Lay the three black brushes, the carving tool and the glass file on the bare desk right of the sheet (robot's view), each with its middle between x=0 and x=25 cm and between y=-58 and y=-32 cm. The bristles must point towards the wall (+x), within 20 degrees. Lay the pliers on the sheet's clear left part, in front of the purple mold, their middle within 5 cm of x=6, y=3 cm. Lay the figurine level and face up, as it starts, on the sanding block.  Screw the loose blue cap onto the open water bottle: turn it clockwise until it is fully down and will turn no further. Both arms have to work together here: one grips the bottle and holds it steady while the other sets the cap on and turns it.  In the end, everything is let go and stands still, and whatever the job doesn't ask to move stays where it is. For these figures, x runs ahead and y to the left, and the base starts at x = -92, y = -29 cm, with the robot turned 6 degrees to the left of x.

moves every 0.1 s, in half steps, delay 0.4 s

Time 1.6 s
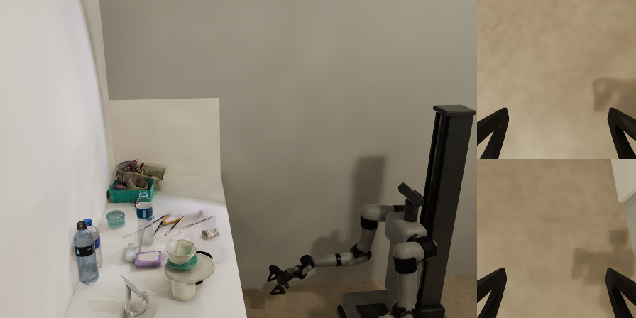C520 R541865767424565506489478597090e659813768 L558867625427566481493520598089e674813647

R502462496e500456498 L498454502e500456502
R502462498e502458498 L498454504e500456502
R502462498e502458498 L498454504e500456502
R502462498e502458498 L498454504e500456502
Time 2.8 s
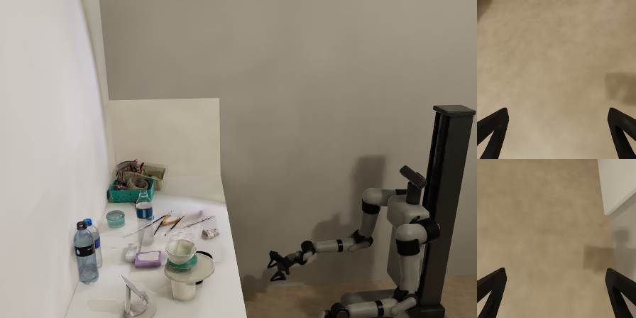C520 R541844767424565506489478597090e659792768 L558846625427566481493520598089e674792647

R502460496e500456498 L498454504e500456502
R502460498e500456498 L498454504e500456502
R502460498e500458500 L498454504e500458502
R500460498e500458500 L498456502e500458502
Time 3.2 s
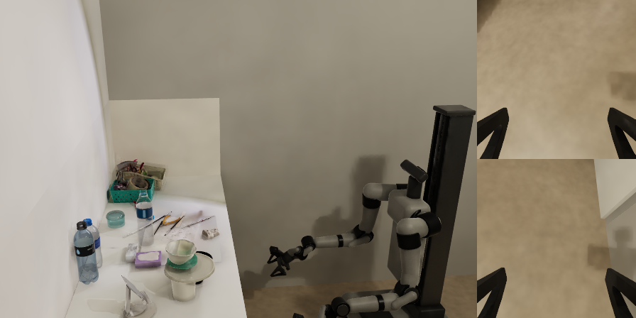C520 R541837767424565506489478597090e659785768 L558839625427566481493520598089e674785647

R502460498e500456500 L500456502e500458502
R502460498e500456498 L500456502e500456502
R502460498e500456498 L500454500e500456502
R500460498e500456500 L498454500e500456500
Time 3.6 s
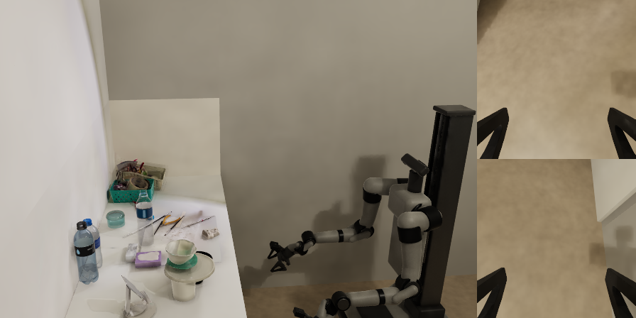C520 R541830767424565506489478597090e659778768 L558832625427566481493520598089e674778648

R500460498e500456500 L498456502e500456500
R502460498e500458500 L500456502e500456500
R502460498e502458498 L500454502e500456500
R502460498e500456498 L500454502e500456502
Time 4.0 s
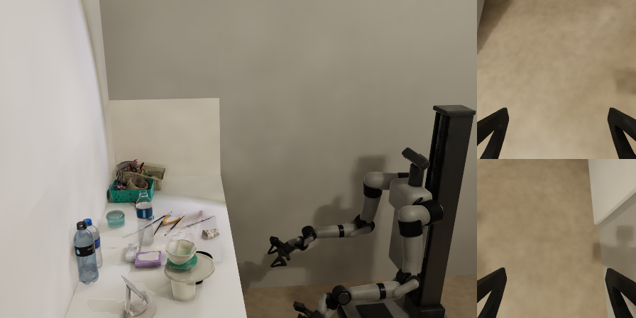C520 R541823767424565506489478597090e659771768 L558824625427566481493520598089e674771648

R502460498e500456500 L500456502e500456502
R500460498e500456500 L500456500e500456500
R500460498e500458500 L500456500e500458500
R502462498e502458500 L500458502e500458500
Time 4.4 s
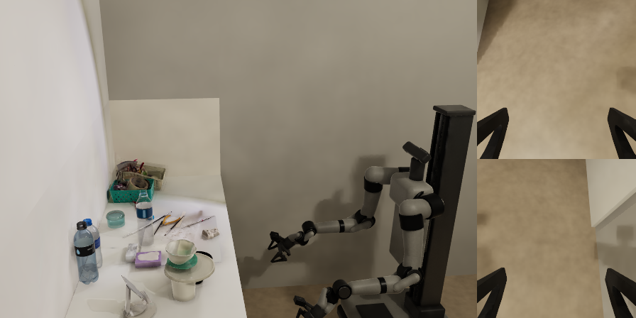C520 R541817767424565506489478597090e659764768 L558818625427566481493520598089e674764648

R502460498e502456500 L500458502e500456502
R502460498e502456498 L500456500e500456502
R502460496e502456498 L500454502e500456500
R502460498e500456500 L500454502e500456500
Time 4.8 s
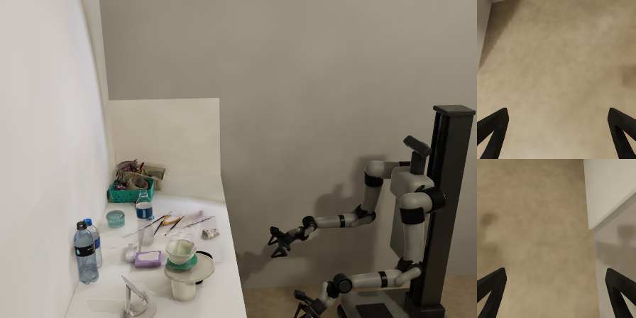C520 R541810767424565506489478597090e659757768 L558811625427566481493520598089e674757648

R500458498e500456500 L500456500e500456500
R500458498e500456500 L500456500e500456502
R502460498e500458498 L500456502e500456502
R502460498e502458498 L500456502e500456500
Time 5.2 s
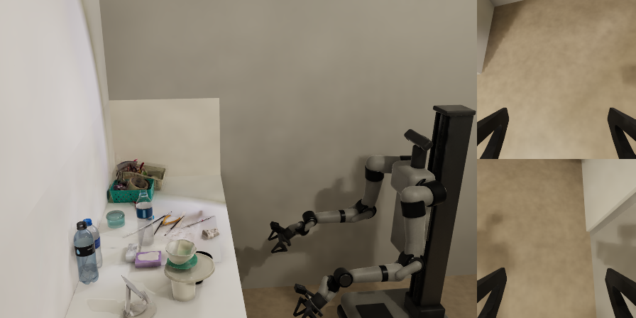C520 R541803767424565506489478597090e659750768 L558804625427566481493520598089e674750648

R502460498e500458500 L500456502e500456500
R502472498e500468500 L500468500e500468500
R502486498e500482500 L500482502e500482502
Re500494498 L500494502e500494502
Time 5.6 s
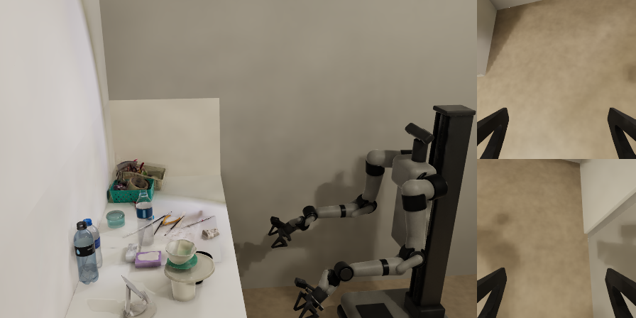C520 R541796767424565506489478597090e659743768 L558796625427566481493520598089e674743648

R502502496e500496498 Le500496502
Re500496498 Le500496500
Re500496498 Le500496500
hold
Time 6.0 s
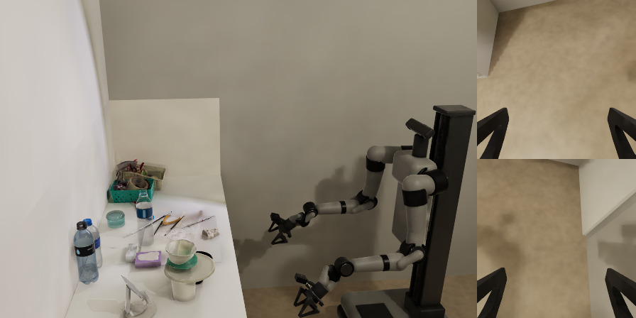C520 R541791767424565506489478597090e659739768 L558792625427566481493520598089e674739648

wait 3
R500484500e500484500 L500484500e500484500
R500470500e500470500 L500468500e500470500
R500460500e500460500 L500458500e500460500
R500458500e500456500 L500456500e500456500
R500456500e500456500 L502460500e500456500
R500456500e500456500 L502458498e500456500
R500456500e500456500 L500458498e500456500
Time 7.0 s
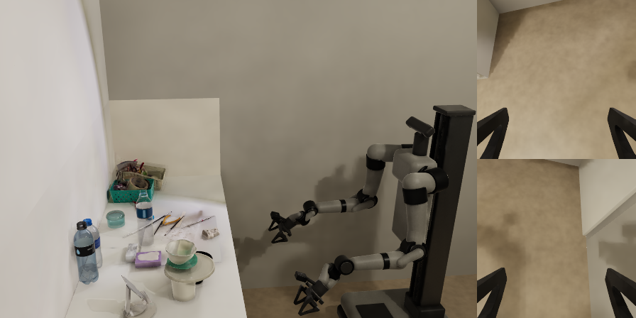C520 R541789767425565506489478597090e659736768 L558789625427565481493520598089e674736648

R500456500e500456500 L502458500e500456500
R498456500e500456500 L502458500e500456500
R498456500e500456500 L502458498e500456500
R500456500e500456500 L502460498e500456500
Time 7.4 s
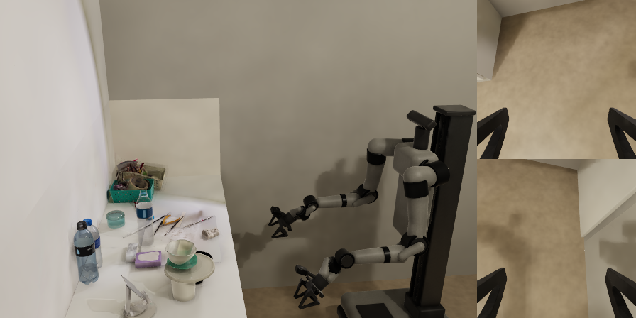C520 R541782767425565506489478597090e659729768 L558782625427565481493520598089e674729648

R500456500e500456500 L502458500e500456500
R500456500e500456500 L502458500e500456500
R500456500e500456500 L502460498e500456500
R500456500e500456500 L502460500e500456500
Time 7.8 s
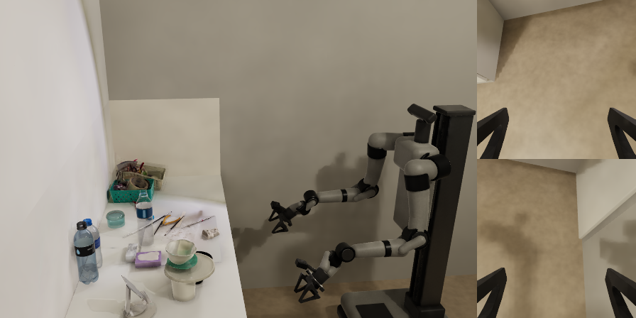C520 R541775767425565506489478597090e659722768 L558775625427565481493520598089e674722648

R500454500e500456500 L502458500e500456500
R500456500e500458500 L500458500e500456500
R500456502e500456500 L502460498e500456500
R500456502e500456500 L500458500e500456500
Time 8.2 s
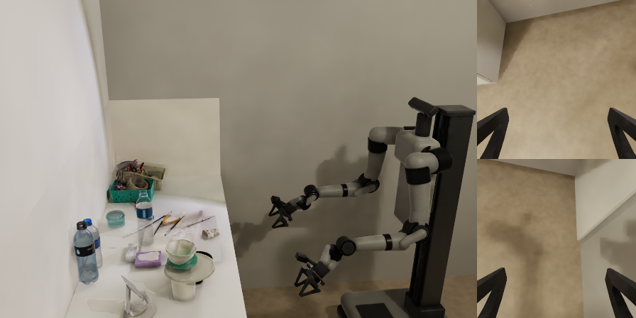C520 R541768767425565506489478597090e659715768 L558768625427565481493520598089e674715648

R498454500e500456500 L500458500e500456500
R500456500e500456500 L500458500e500456500
R500456502e500456500 L502458500e500456500
R500456502e500456500 L502458500e500456500
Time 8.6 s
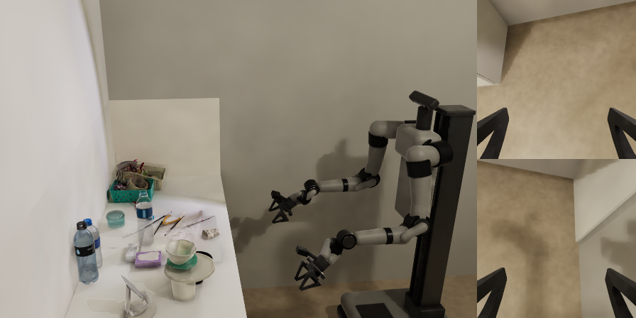C520 R541761767425565506489478597090e659708768 L558761625427565481493520598089e674708648

R500456502e500456500 L502458500e500456500
R500456500e500456500 L502460500e500458500
R498454500e500456500 L502460500e500458500
R498454500e500456500 L502460500e500458500
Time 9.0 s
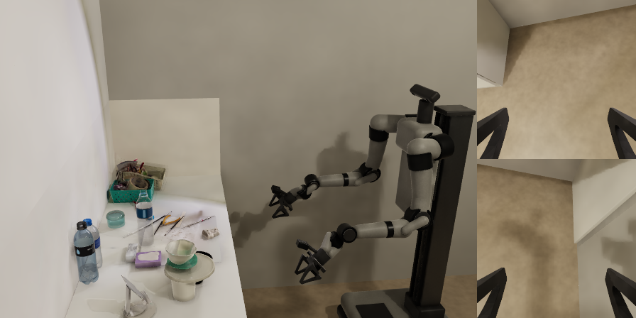C520 R541754767425565506489478597090e659701768 L557754625427565481493521598089e673701648

R500456500e500456500 L502460498e500456500
R500456502e500456500 L502460498e500456500
R500456500e500456500 L502458500e500456500
R500456502e500456500 L502458500e500456500
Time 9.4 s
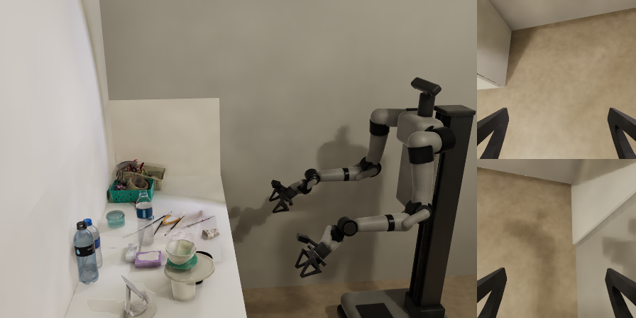C520 R541747767425565506489478597090e659694768 L557747625427565481493521598089e673694648

R500456502e500456500 L502460500e500456500
R500456500e500456500 L502460500e500456500
R500454500e500456500 L502458500e500456500
R500454502e500456500 L502458500e500456500
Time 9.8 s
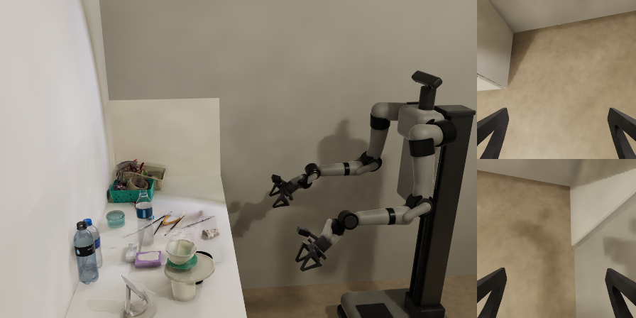C520 R541740767425565506489478597090e659687768 L557740625427565481493521598089e673687648

R500456502e500456500 L502458500e500456500
R500456500e500456500 L502458500e500456500
R500456500e500456500 L502460500e500458500
R500456502e500456500 L500458498e500456500
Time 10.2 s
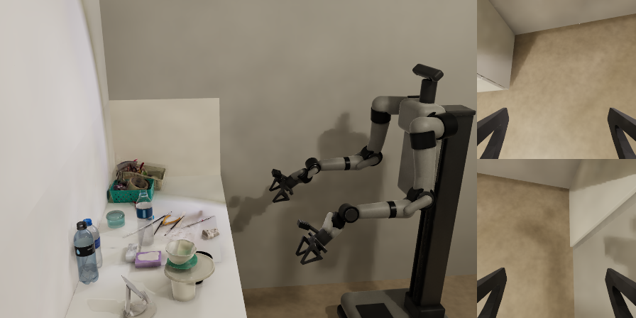C520 R541733767425565506489478597090e659680768 L557733625427565481493521598089e673680648

R500456502e500456500 L500458500e500456500
R500454500e500456500 L500456500e500456500
R500456500e500456500 L502458500e500456500
R500456502e500456500 L502458500e500456500
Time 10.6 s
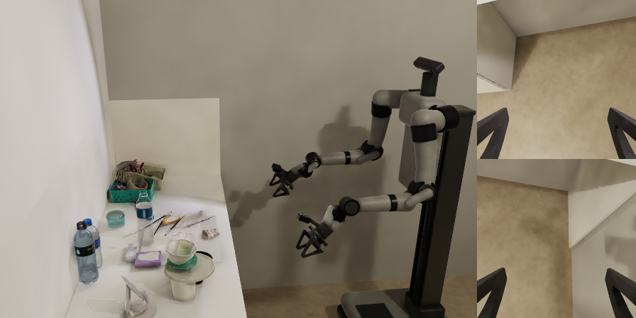C520 R541726767425565506489478597090e659673768 L557726625427565481493520598089e673673648

R500456502e500456500 L500458500e500456500
R500464500e500464500 L500464500e500464500
R500478500e500478500 L500480500e500478500
R500490500e498490498 L502494498e500490500
